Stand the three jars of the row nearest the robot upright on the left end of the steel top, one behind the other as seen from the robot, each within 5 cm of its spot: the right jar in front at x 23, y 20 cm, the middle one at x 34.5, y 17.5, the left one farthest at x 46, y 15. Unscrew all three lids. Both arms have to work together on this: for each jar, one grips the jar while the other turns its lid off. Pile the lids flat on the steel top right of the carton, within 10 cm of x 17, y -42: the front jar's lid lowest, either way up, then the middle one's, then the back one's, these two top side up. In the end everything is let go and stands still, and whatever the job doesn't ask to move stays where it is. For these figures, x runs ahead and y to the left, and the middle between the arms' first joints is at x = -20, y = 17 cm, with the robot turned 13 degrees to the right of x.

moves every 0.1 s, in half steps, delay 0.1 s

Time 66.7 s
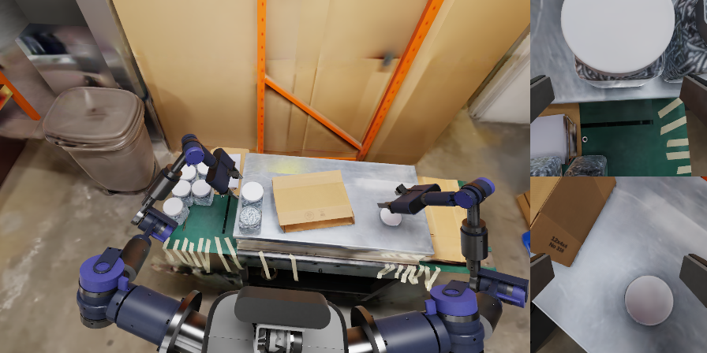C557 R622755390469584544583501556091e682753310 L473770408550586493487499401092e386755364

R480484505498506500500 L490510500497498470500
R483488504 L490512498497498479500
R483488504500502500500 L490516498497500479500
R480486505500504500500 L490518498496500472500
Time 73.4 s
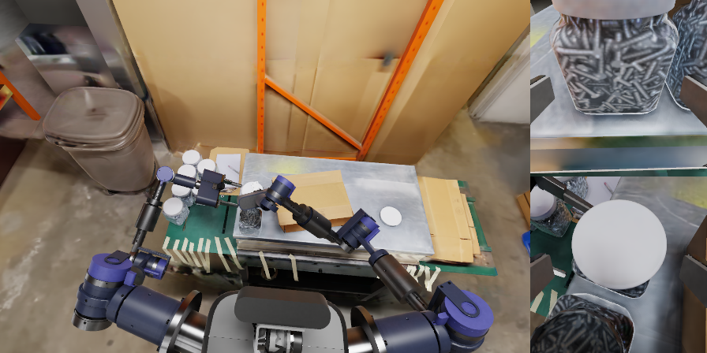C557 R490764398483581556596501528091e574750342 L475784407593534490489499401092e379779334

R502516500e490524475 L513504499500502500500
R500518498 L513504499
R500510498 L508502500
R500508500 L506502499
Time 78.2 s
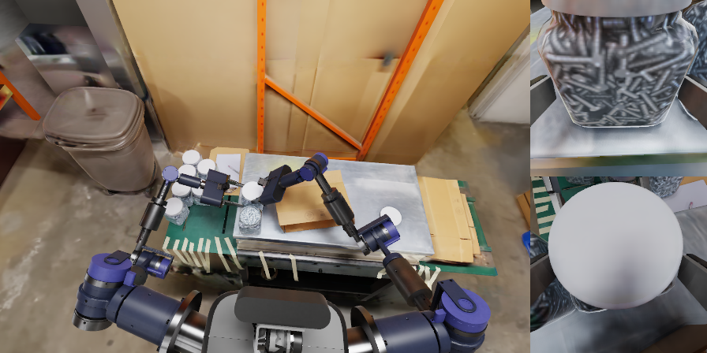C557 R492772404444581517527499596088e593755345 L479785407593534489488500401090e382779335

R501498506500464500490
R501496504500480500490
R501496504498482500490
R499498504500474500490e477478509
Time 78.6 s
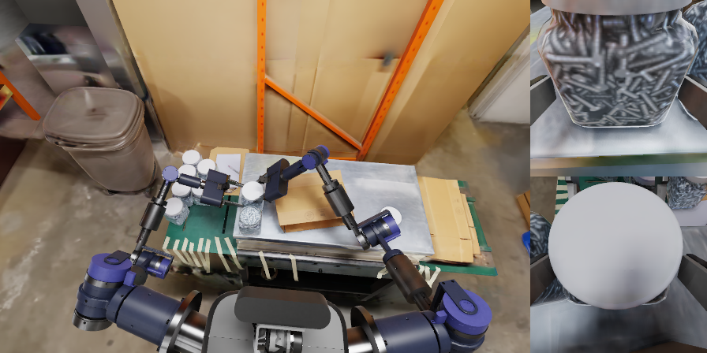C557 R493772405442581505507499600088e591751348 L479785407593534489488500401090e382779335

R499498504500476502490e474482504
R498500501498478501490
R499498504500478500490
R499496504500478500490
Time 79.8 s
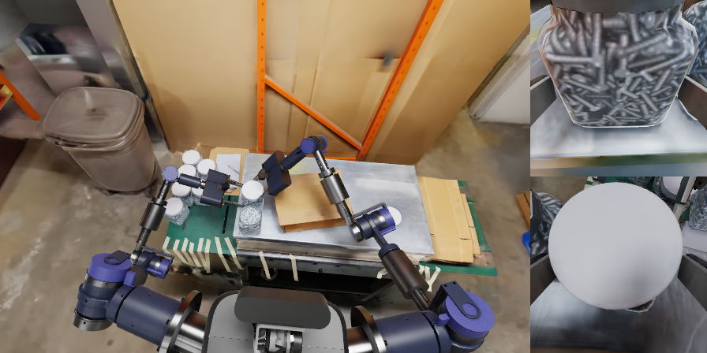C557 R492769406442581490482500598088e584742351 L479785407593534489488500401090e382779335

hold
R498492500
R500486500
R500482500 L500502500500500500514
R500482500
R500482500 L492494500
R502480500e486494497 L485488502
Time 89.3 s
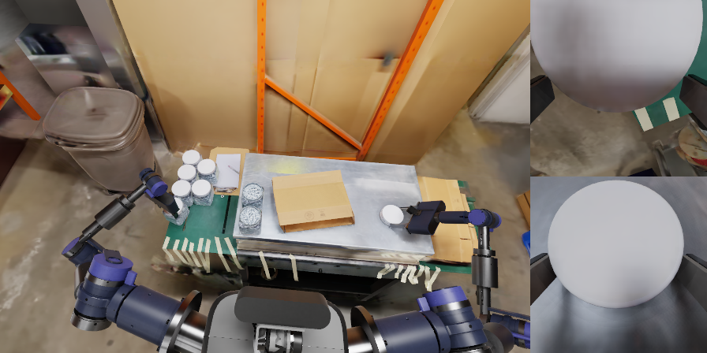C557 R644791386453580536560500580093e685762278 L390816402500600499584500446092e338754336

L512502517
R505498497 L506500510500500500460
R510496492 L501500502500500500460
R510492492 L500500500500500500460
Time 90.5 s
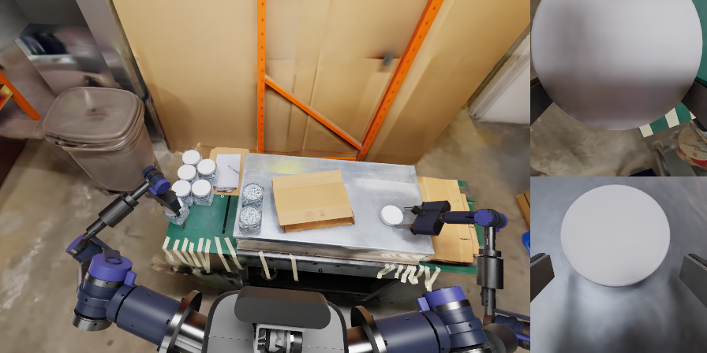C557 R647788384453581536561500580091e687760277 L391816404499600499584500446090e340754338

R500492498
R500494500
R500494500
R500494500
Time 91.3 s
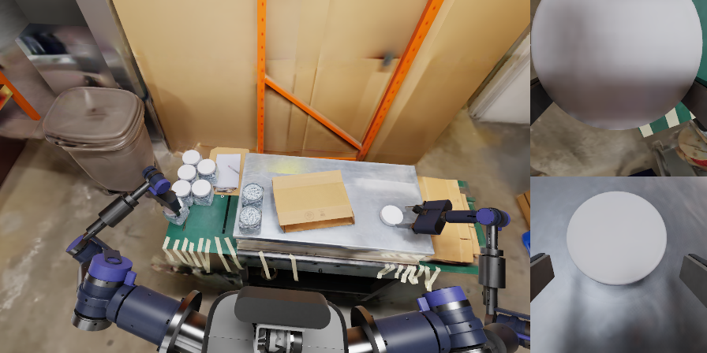C557 R647785384453581536561500580091e687759277 L391816404499600499584500446090e340754338

R500496500
R502494500
R502494500
R500494500
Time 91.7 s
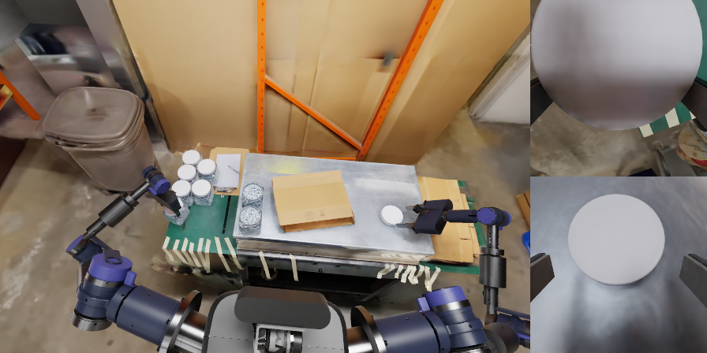C557 R647785384453581536561500580091e688758278 L391816404499600499584500446090e340754338

R500494500
R500496500
R500496500
hold
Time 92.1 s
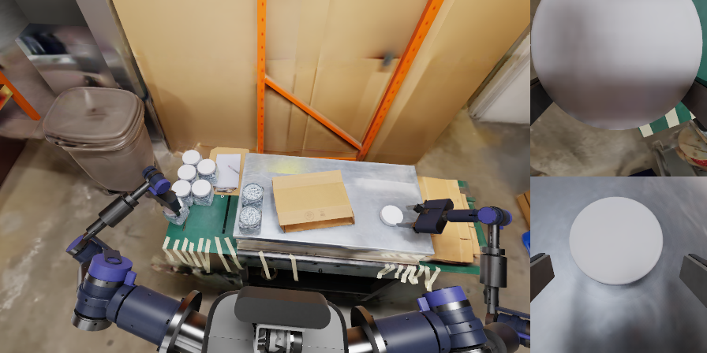C557 R647784384453581536561500580091e688758278 L391816404499600499584500446090e340754338

hold
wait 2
L506482499e501494506
L519432497499496496490e499478522
L534372486498496491490e494460540
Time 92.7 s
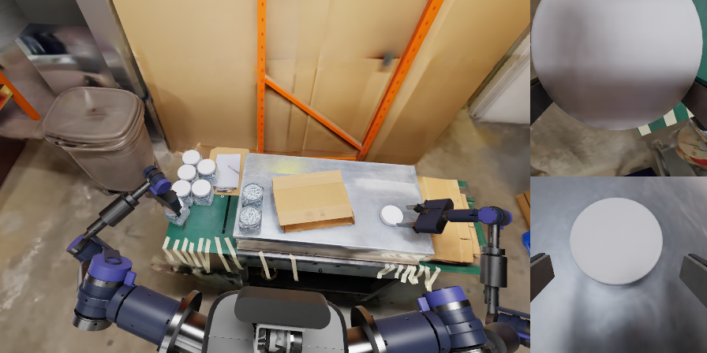C557 R647784384453581536561500580091e688758278 L394811403501600497584498446090e339751341

L533326473498498491490e491442551
L521310456e489430553
L502316441502502500490e489428547
L482342438505504505490e489432538
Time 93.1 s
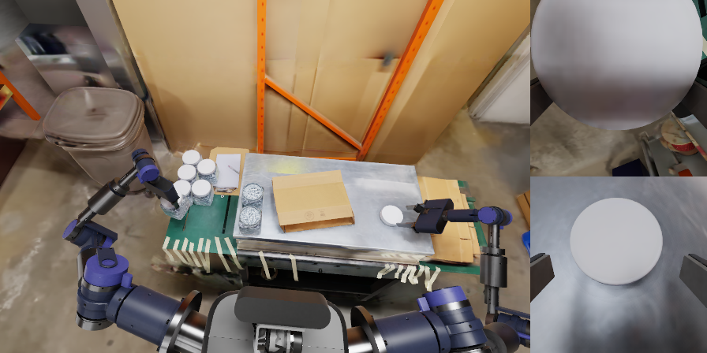C557 R647783384453581536561500580091e688758278 L398774394504600496585495448090e338740350

L474382446504504509490e489444526
L479430468504504507490e494464515
L492472490e497486505
L499494498
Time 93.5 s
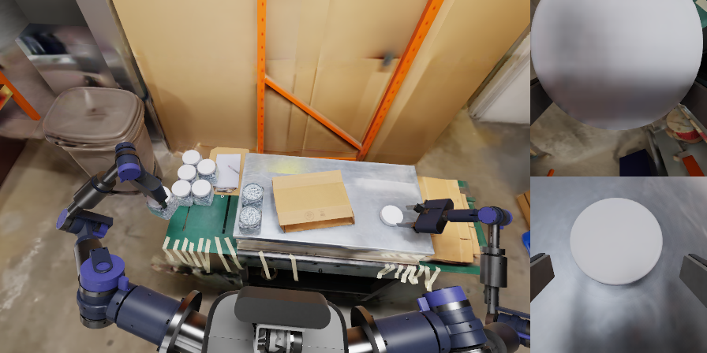C557 R647783384453581536561500580091e688758278 L394757386499600499584500445090e336732354

hold
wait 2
L505500505e503500503
L519504517499504496490e514504512
L537506534496510493490e530508522
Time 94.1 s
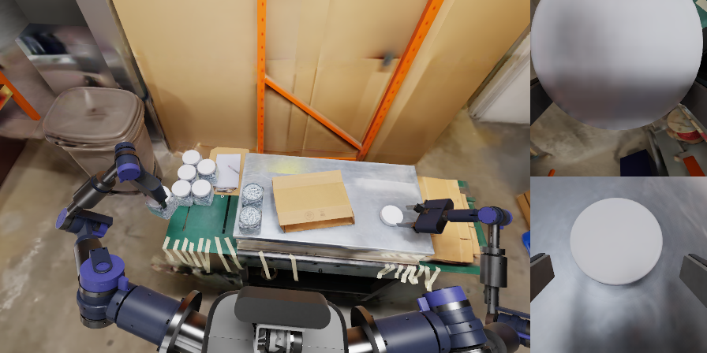C557 R647783384453581536561500580091e688758278 L395757388500600498583499444090e339732356

L556510549494516490490e545510534
L575512562495522486490e560510541
L592514570498526485490e573510547
L605516577497530487490e586504552
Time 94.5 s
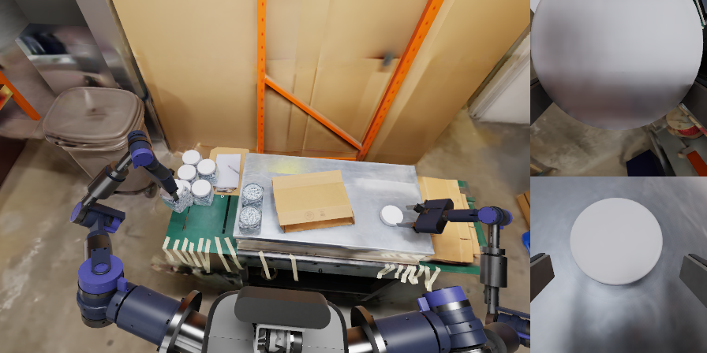C557 R647783384453581536561500580091e688758278 L410760400508599494573490433090e350733363

L614516582497532487490e600498555
L622516581499534489490e608492555
L629516577500538492490e617484551
L634514574504540493490e622476547
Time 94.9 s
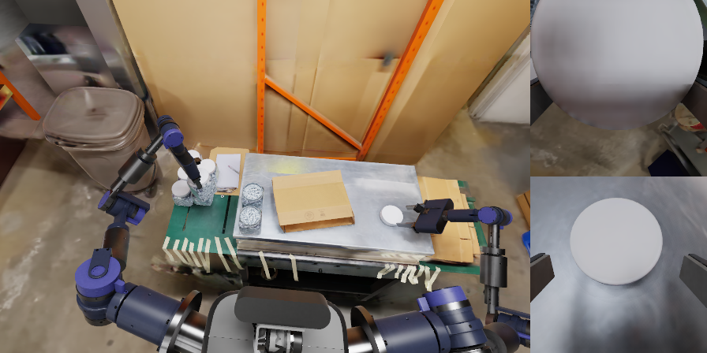C557 R647783384453581536561500580091e688758278 L435765418514598489552483416090e372732374

L631514569505540495490e624470539
L625512562506540499490e626462531
L619508552508540502490e626456523
L608504545511538505490e620454515
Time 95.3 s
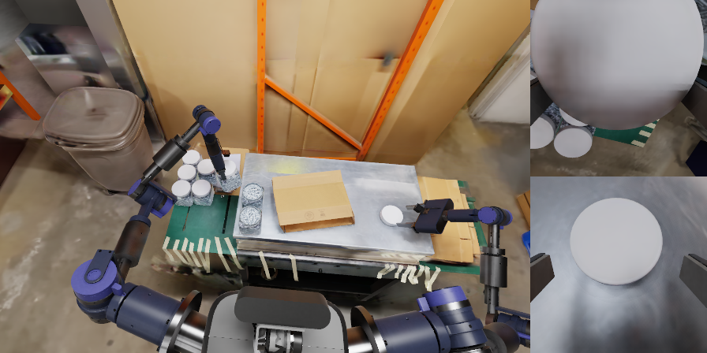C557 R647783384453581536561500580091e688758278 L461768431512599489524487404090e397725381

L595502540510536509490e614452507
L580498534510534509490e603452501
L570496525510532509490e590458493
L555492520510526509490e576462492
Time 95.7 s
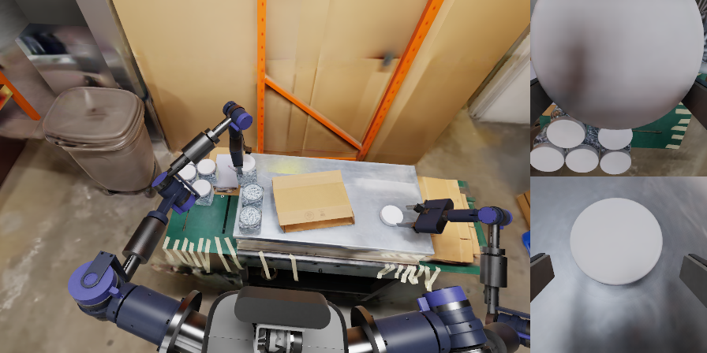C557 R647783384453581536561500580091e688758278 L478769439504600494498494400090e418716382

L541492516508520508490e560468490
L528492511506516508490e546474491
L517494506503508505490e526484494
L508496502e511494499
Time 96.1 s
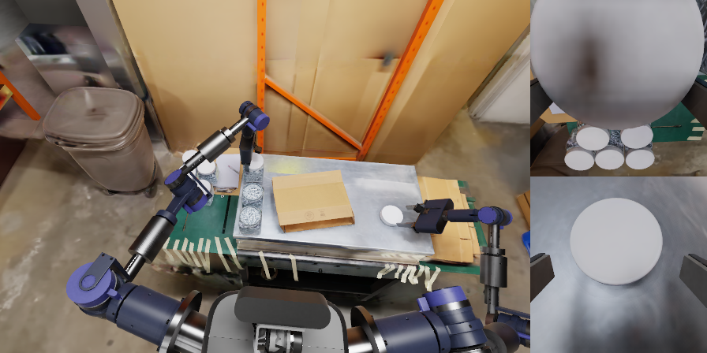C557 R647783384453581536561500580091e688758278 L484768441499600498487498401090e428711380

hold
hold
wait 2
R494490501498502500500 L502508492
R489480501499506498500 L504514483
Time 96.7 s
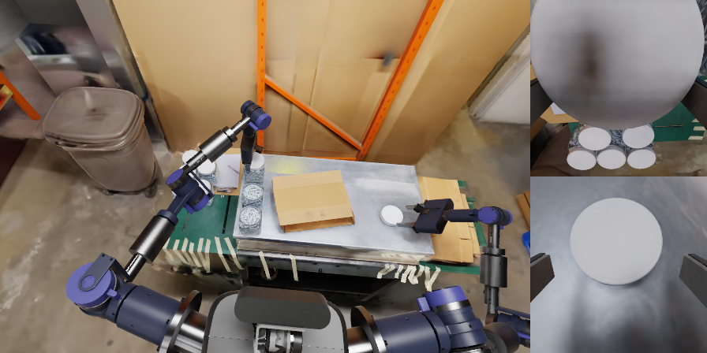C557 R647782384453581536562500579091e688758278 L485768441499600499487499401090e429711380

R491482504 L504514483
R489484503500504500500 L504512484
R487480503498506500500 L504514484
R489484501 L501512488
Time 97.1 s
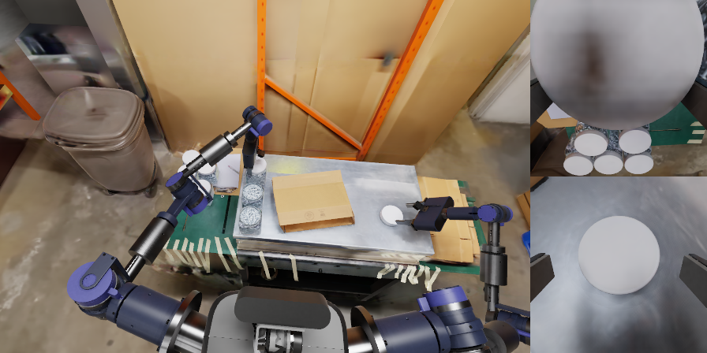C557 R644778384455581537565501576091e688757280 L487771437499600499486499401090e428715380

R489482503500504498500 L500510492
R487478503500508500500 L501508494
R489484503 L501506496
R489486503499504498500 L500506498
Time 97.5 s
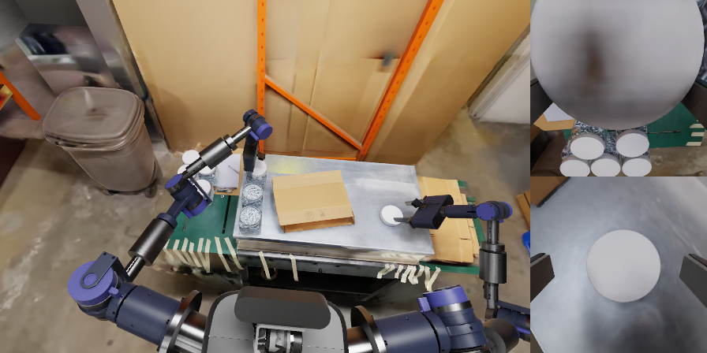C557 R642774385456581539567501574091e689756283 L487772435499600499486499401090e427717379

R486480505499506498500 L500508500
R489482503 L498506500
R489484503500504500500 L498506500
R485482502498508500500 L500506500
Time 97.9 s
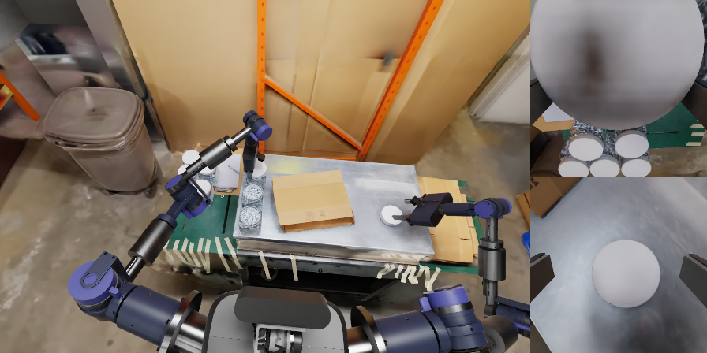C557 R639770386459582539570501571091e689756286 L487773435499600498486498401090e427718379

R487486503 L500504500
R487486503500504498500 L500504500
R484480504500506498500 L500504500
R489486503
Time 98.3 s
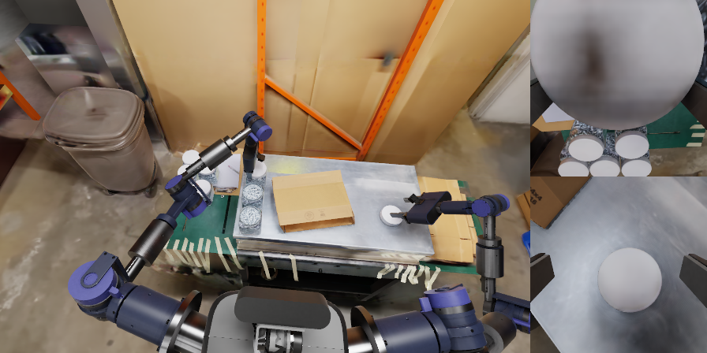C557 R636767386461583541573501568091e688755290 L487774435499600499486499401090e427718379

R489486503500504500500 L500502500500500500514
R483482504498508500500
R487486503
R487488503500504498500 L494498501
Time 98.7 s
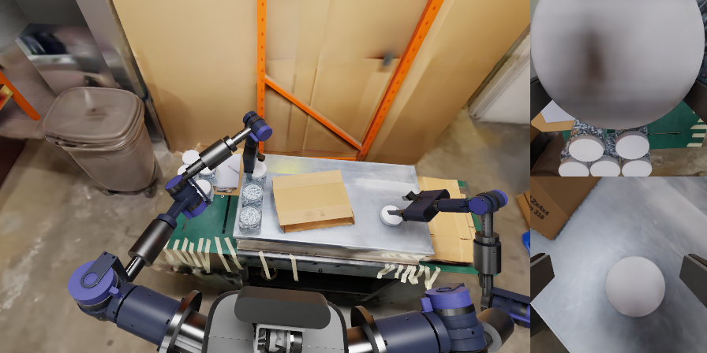C557 R633763387463583542576501565091e688755294 L487774435499600499486499401093e426718379

R483484504498506500500 L487496501
R487486503 L489498501
R486488505500504498500 L489492501499500494500
R483486504500506498500 L487484501499498487500
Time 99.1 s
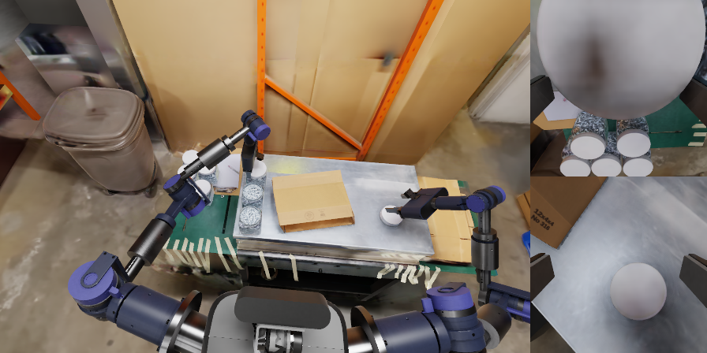C557 R630761388465584542578501562091e687754298 L485772436501600500486500401092e424719380

R487488503 L489490501498498491500
R486488505500504500500 L490488500498498491500
R480486505 L488482499499498487500
R487490503500502500500 L492488500500500492500
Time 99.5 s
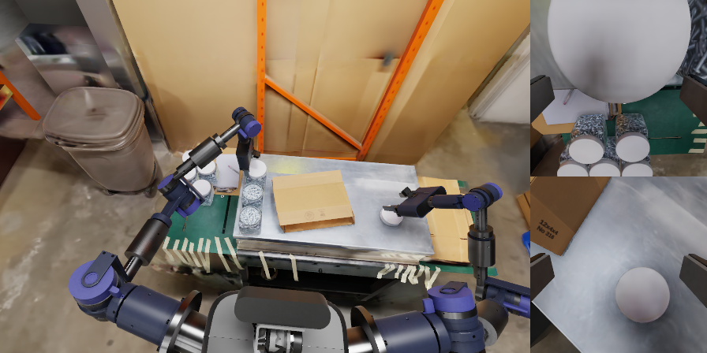C557 R627758389467584543580501560091e686753303 L483769436510600499487500401092e417721381

R487488503498504500500e499490520 L489498501499498487500
R481484503498506500500e495490530 L488498499497496479500
R486488505 L488500499498498485500
R484490504500502498500 L488502499498498481500
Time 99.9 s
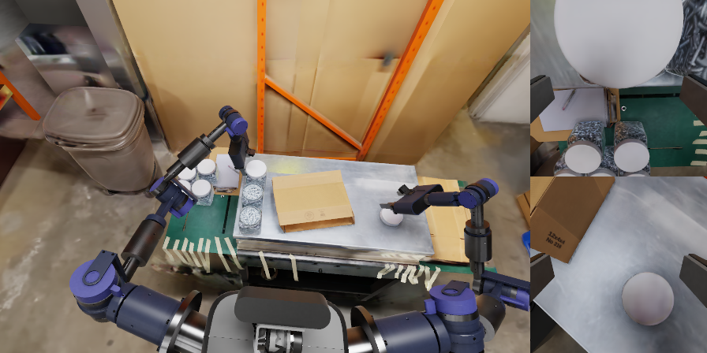C557 R624756389468584544582501557091e684752308 L480768436520598498490500401092e409726381

R480486505500504498500 L488502499497496470500
R484488504 L485504501497496481500
R484490504500504500500 L488504499498498481500
R479488503498506500500 L488502497498498473500
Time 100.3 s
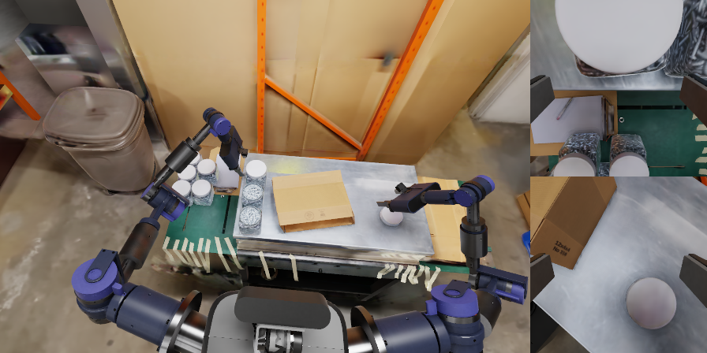C557 R621754390470585544584501555091e682752313 L480767436537593497490501400092e400733379

R483490504 L488504499497496479500
R484488504500502500500 L490506500497498479500
R480486505500506500500 L490506500498498473500
R483490504 L490504498498496481500
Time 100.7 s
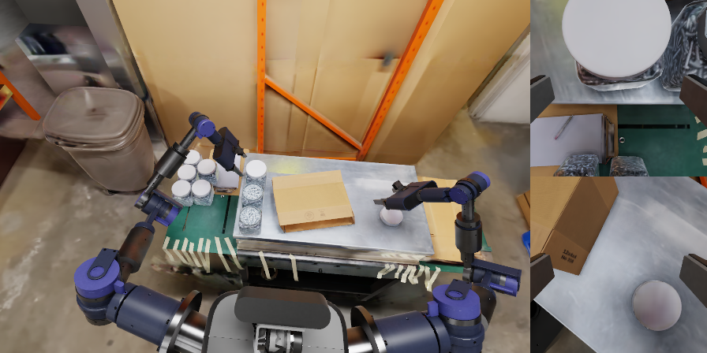C557 R617751391472585545586501552091e678751318 L477769436553585496493500400092e392740375

R483490504500502498500 L490510498498496481500
R478488505498504500500 L490514498498498473500
R483490504 L490514498497498479500
R483492504500504500500 L492516498499496479500
